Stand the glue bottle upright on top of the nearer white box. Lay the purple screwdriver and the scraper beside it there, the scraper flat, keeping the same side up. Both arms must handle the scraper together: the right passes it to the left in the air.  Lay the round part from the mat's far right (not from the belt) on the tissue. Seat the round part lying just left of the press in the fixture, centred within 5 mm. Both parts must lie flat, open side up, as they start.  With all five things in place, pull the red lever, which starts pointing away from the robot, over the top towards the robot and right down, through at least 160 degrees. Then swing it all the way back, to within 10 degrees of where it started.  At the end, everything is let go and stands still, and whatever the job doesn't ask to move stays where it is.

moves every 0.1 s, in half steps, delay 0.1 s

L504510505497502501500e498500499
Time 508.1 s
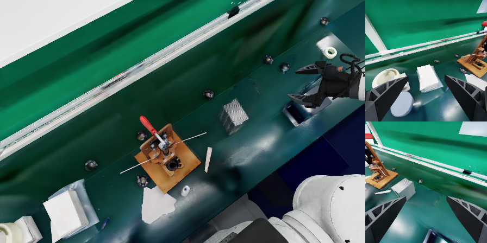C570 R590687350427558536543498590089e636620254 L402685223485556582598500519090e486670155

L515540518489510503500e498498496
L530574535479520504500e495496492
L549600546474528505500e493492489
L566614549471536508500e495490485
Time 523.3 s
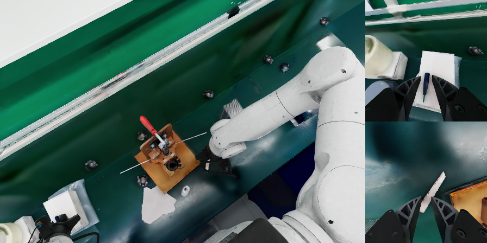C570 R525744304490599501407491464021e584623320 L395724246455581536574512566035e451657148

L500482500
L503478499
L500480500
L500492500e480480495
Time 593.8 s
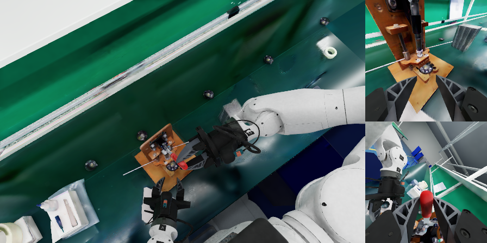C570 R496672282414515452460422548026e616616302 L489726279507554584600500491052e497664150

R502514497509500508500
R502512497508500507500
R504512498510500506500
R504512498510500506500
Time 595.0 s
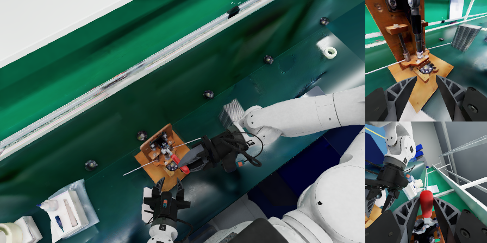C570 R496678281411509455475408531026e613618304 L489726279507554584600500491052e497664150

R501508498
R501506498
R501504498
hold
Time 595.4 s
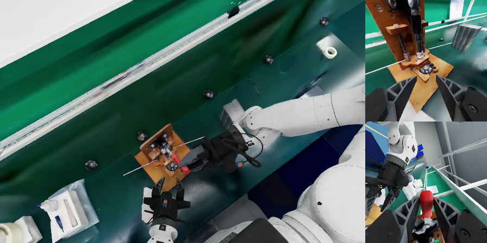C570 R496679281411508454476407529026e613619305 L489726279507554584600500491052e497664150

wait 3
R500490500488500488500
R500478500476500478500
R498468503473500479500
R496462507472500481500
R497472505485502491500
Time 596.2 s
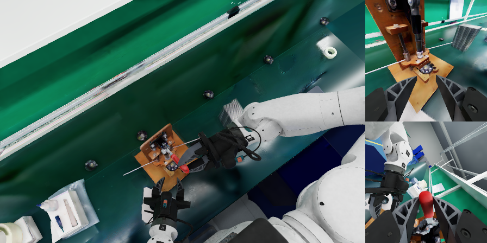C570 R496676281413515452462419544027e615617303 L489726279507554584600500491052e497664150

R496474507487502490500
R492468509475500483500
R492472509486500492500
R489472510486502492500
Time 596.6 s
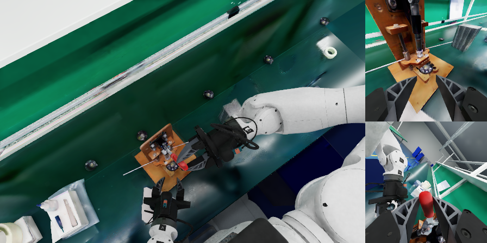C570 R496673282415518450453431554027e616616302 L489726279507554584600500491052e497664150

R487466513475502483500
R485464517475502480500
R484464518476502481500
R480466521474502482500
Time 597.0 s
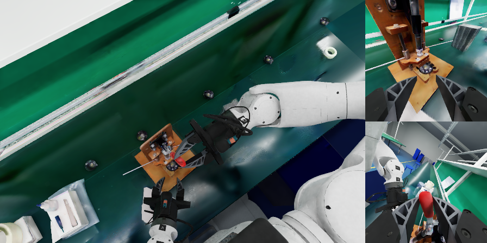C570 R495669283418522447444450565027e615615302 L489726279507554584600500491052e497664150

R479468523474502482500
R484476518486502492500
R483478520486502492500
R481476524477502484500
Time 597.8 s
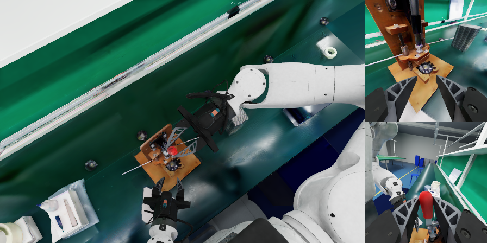C570 R490662288424521438435488575026e608613309 L489726279507554584600500491052e497664150

R483488520483502494500
R480488525471502487500
R485490521483502494500
R484492523483504494500
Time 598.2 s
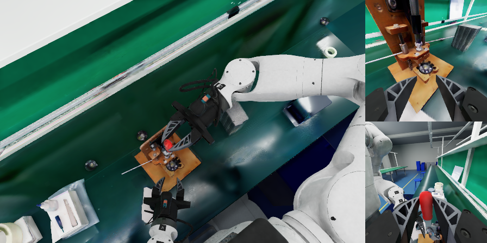C570 R488660291426515434434506575026e603613313 L489726279507554584600500491052e497664150

R479492527471506487500
R485494521482504491500
R485496521481504493500
R479498527471506487500
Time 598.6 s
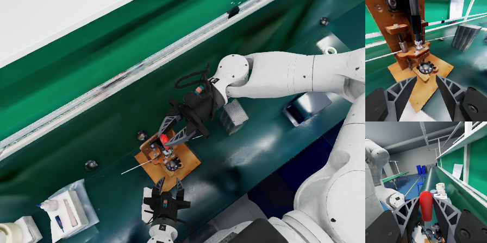C570 R485659294426509433436523574026e598613315 L489726279507554584600500491052e497664150

R485498521484504492500
R485500521484504492500
R480502525471506487500
R485502521482506491500
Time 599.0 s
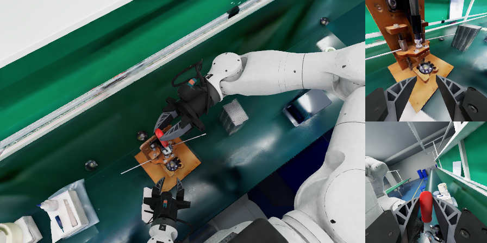C570 R482659297425503433440541569026e594614317 L489726279507554584600500491052e497664150

R485504521482506491500
R480506525472508485500
R486506519482506491500
R487508518483504490500
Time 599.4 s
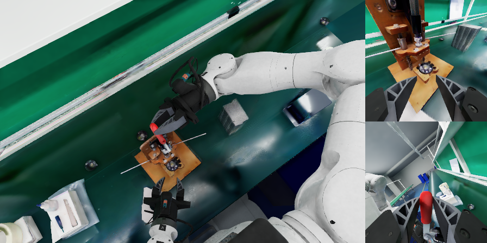C570 R480659301423498436446557562026e590616319 L489726279507554584600500491052e497664150

R484512523475504483500
R488508516484504488500
R488512516485504486500
R485516521477502479500
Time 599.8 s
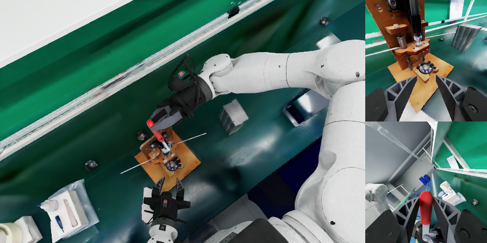C570 R477661303422496437453570554026e587617320 L489726279507554584600500491052e497664150

R490512517487502487500
R491514515485502486500
R487518518477504479500
R491516515485502486500
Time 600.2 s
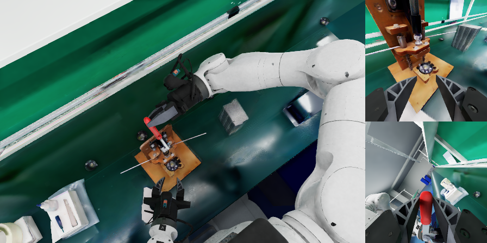C570 R475663306422496438463582542026e583618321 L489726279507554584600500491052e497664150

R492516514487502487500
R492520514483504482500
R492518514484504483500
R493518512485502486500
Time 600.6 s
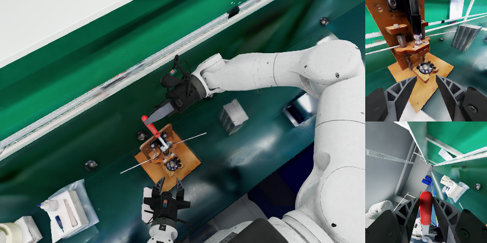C570 R473666308421497439472591531026e580619322 L489726279507554584600500491052e497664150

R494520510487502487500
R494518510488502486500
R495518509489502487500
R496516507490502489500
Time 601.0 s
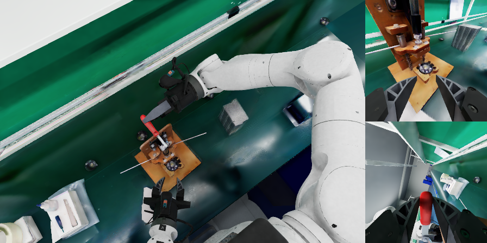C570 R472668310420497440481596521026e578620322 L489726279507554584600500491052e497664150

R496516507490502489500
R497516505492502490500
R497516505494500491500
R497516505494500491500
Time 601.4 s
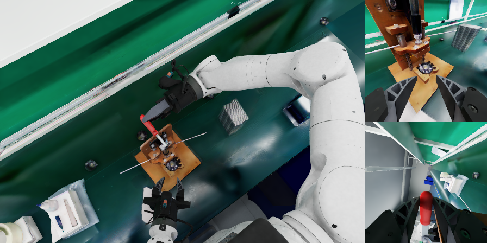C570 R471670310420498440487598514026e576621322 L489726279507554584600500491052e497664150

R498514503492502490500
R500514504492502490500
R501514503494500491500
R499514502494500491500
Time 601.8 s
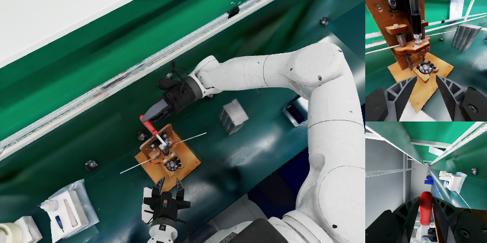C570 R471672311420498441492599508026e575622322 L489726279507554584600500491052e497664150

R499516502492502490500
R499516502492502490500
R499516502492500490500
R501514503495500492500
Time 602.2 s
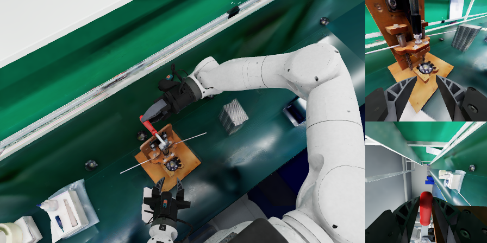C570 R471674311419499441498600501026e574623322 L489726279507554584600500491052e497664150

R502510501
R502508501
R502508501
R502506501
R502506501
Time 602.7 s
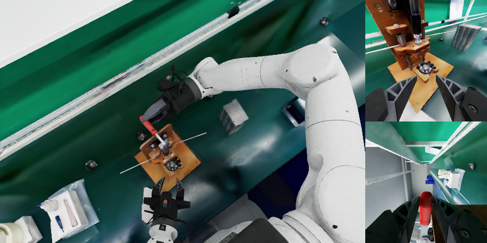C570 R470675312419499441500600499026e573623322 L489726279507554584600500491052e497664150

R503506499
R503504499
hold
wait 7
R501502498500500500524
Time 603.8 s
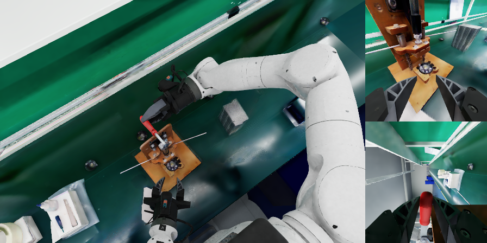C570 R470675312419500441500600499026e573623322 L489726279507554584600500491052e497664150

R501502498500500500524
R499496502499500502513
R497494501
R497494501
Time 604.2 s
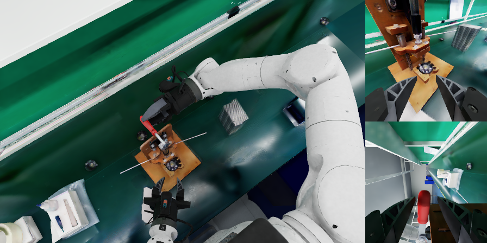C570 R471676311419500441501600500049e573623322 L489726279507554584600500491052e497664150

R497496501
hold
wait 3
R524500519e513498498
R571500553e531500495
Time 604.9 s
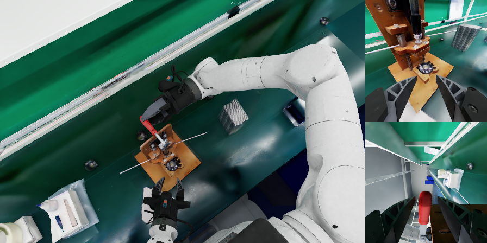C570 R471675312419499441500600499049e574623322 L489726279507554584600500491052e497664150

R584504565e539500493
R546506540e521500496
R510502511
hold
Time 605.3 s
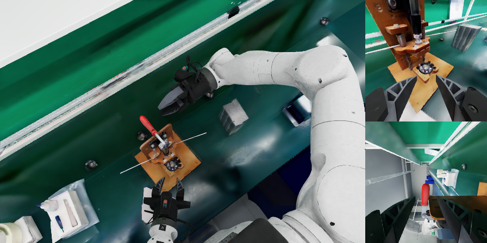C570 R483675320419499441500600499049e578623321 L489726279507554584600500491052e497664150

hold
hold
hold
hold
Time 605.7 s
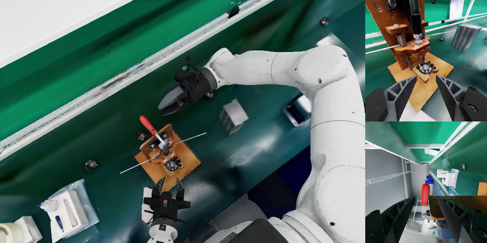C570 R483675321419499441500600499049e578623321 L489726279507554584600500491052e497664150

hold
hold
hold
hold
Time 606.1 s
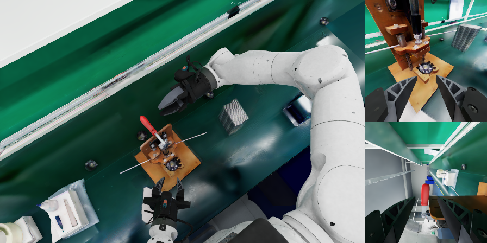C570 R483675321419500441500600499049e578623321 L489726279507554584600500491052e497664150

hold
hold
hold
hold
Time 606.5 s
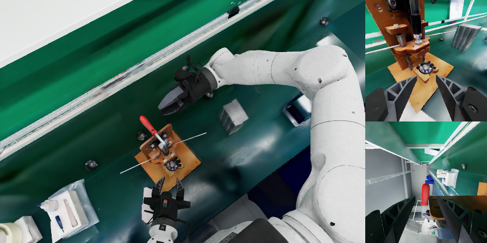C570 R483675321419500441500600499049e578623321 L489726279507554584600500491052e497664150

done
